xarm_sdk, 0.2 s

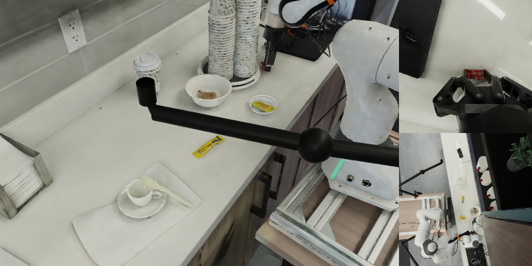R 454 -305 12, 4 4 -100, -58 82 1, 57. Camera -125 732 729, 49 -55 -68, -75 -66 -2
arm.set_servo_cartesian([454.2, -304.8, 12.1, 179.7, 3.0, -144.6])
arm.set_gripper_position(548)

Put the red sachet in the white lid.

arm.set_servo_cartesian([443.1, -306.3, 45.9, 179.7, 3.0, -147.3])
arm.set_gripper_position(451)
